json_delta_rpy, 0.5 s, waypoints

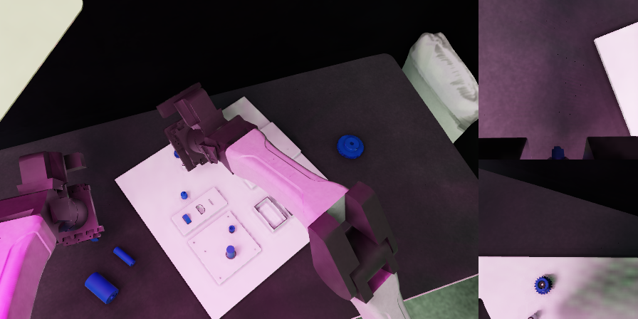R 546 -25 46, 60 25 -76, 35 -93 -2, 50. L 427 221 56, 35 0 -94, -1 -100 0, 10. Camera 144 8 757, 45 -15 -88, -31 -95 0

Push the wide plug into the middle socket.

{"right": {"position": {"x": -57.9, "y": -212.6, "z": 17.8}, "rotation": {"roll": -0.2, "pitch": 0.0, "yaw": -22.3}}, "left": {"position": {"x": -1.1, "y": -196.3, "z": 30.5}, "rotation": {"roll": -0.4, "pitch": 0.7, "yaw": 18.1}, "grip": 0.00}}
